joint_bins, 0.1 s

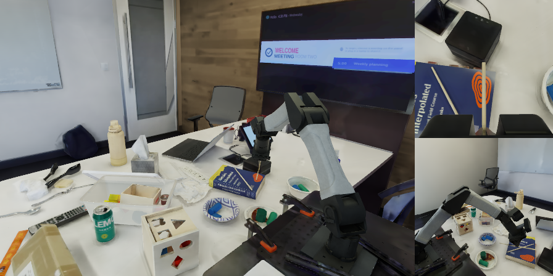R joints -31 137 99 -19 17 26, 452 -308 144, 31 -52 -80, -88 -48 -3, 3. Camera -100 571 642, 67 -65 -34, -69 -72 3

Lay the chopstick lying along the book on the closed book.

131 144 149 126 116 111 0
